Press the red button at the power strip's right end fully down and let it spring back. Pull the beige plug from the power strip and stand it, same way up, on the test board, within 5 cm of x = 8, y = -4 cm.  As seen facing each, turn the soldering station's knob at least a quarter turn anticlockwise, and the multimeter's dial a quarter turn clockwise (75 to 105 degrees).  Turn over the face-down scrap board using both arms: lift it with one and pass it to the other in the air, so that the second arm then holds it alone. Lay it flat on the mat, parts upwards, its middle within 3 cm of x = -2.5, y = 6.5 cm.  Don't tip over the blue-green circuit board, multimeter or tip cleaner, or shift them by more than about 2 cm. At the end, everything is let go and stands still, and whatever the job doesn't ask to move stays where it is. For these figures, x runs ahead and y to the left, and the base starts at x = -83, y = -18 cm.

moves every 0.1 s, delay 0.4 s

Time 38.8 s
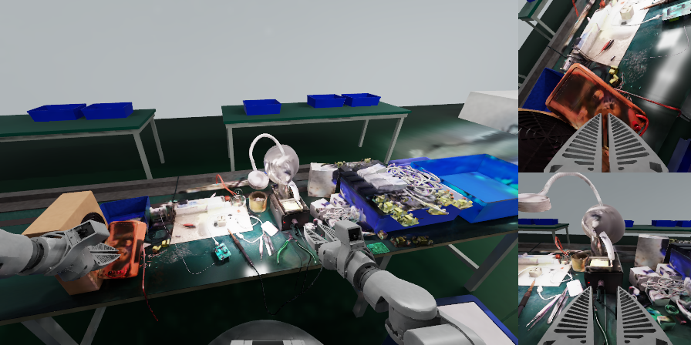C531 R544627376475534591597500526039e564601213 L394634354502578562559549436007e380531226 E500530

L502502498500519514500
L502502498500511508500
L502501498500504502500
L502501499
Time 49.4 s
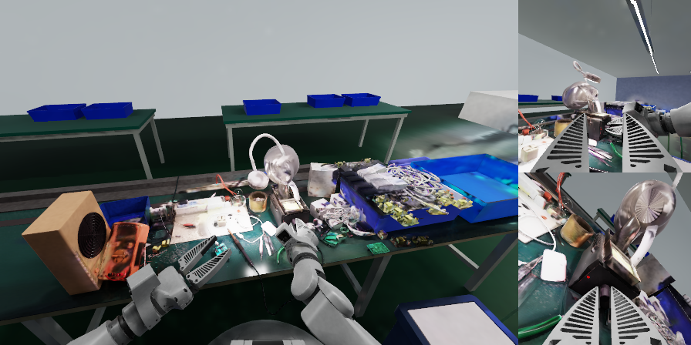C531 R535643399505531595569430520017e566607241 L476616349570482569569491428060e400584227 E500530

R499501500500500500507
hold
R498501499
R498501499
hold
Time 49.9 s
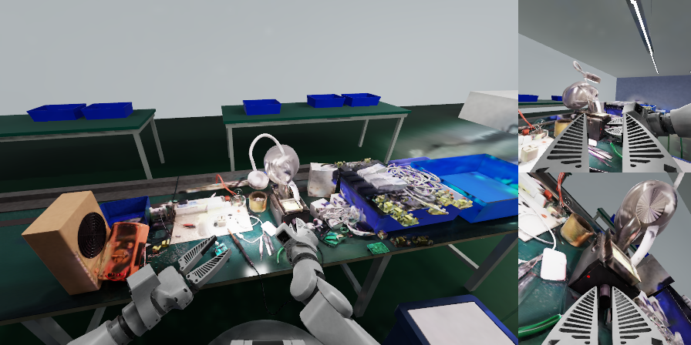C531 R536643399505531595568430519024e566607242 L476616349570482569569491428060e400584227 E500530

hold
R499499496
R499498491
R505497484499500502500
R511496479498500504500
R524496476496500509506
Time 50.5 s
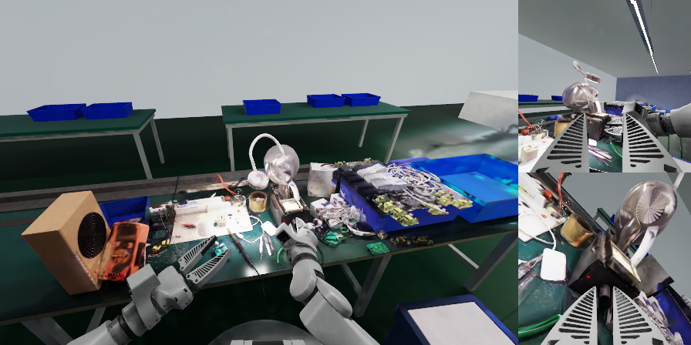C531 R535643399505531595569430519025e566607241 L476616349570482569569491428060e400584227 E500530

R533497473495499514506
R543495472494499519512
R548495471492498522509
R551495471492498523514
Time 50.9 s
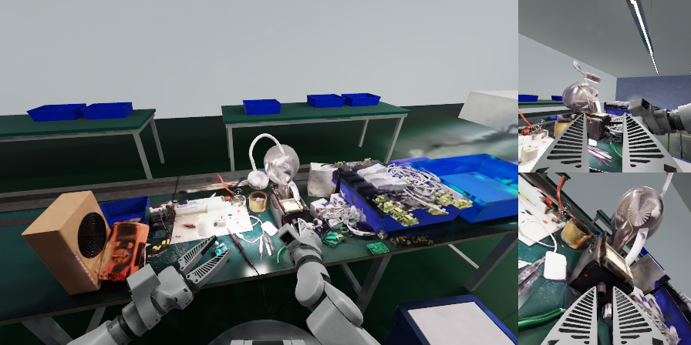C531 R538640393503532595572434520025e569606236 L476616349570482569569491428060e400584227 E500530

R551496471492499522510
R553499472490501519516
R554501473489502516511
R557506475488504511518
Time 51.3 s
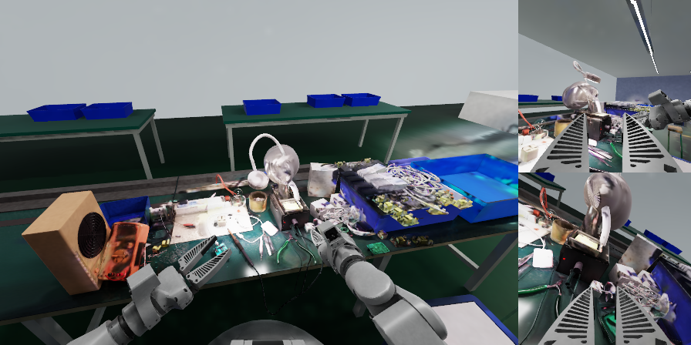C531 R556636385492540591588459526039e579603224 L476616349570482569569491428060e401584227 E500530

R559509476487505508513
R555510479487505505517
R552510483488506504511
R539509488491504503511
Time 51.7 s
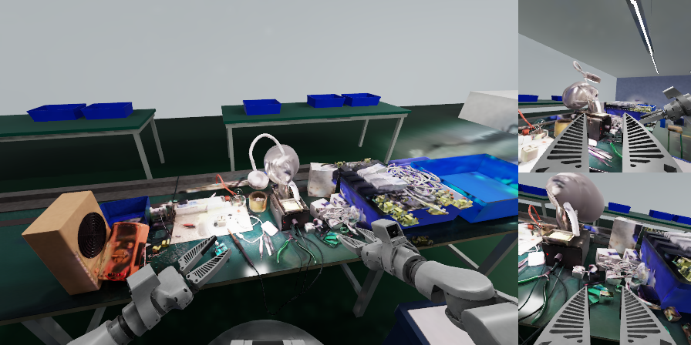C531 R579635375482548586595487528058e586600219 L476616349570482569569491428060e401584227 E500530

R529510492493503502506
R515508496496501501500
R507506499
R502503500
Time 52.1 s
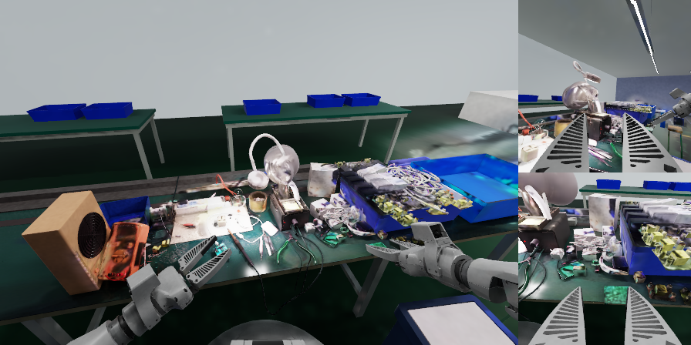C531 R600639367484561578598498522077e593599223 L476616349570482569569491428060e401584227 E500530

hold
hold
hold
R500503503
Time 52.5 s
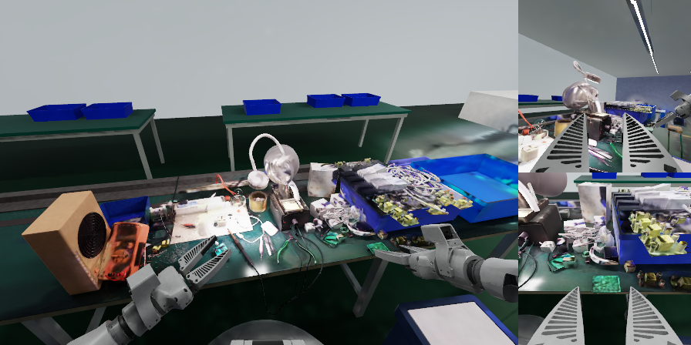C531 R606642366484564575598501520081e595598225 L476616349570482569569491428060e401584227 E500530

R500506507
R501509513
R502511518
R503510519501500499496
R503508518
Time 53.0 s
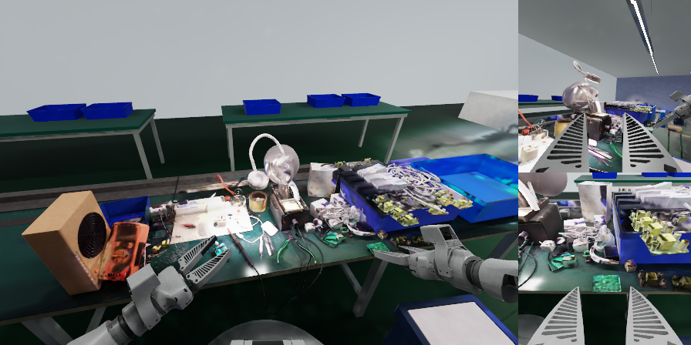C531 R606643366484564575598501520081e596598226 L476616349570482569569491428060e401584227 E500530

R502508516
R502507514
R502505512
R502503510
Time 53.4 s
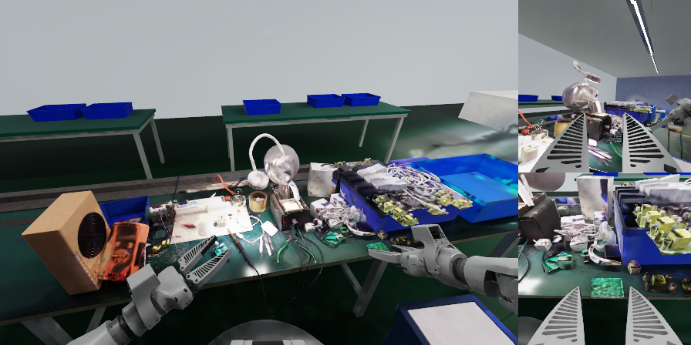C531 R605648372483564575598502521078e595599230 L476616349570482569569491428060e401584227 E500530

R503501506500501499495
R504499503500501499495
R503499501500501499490
R503499501500501500490
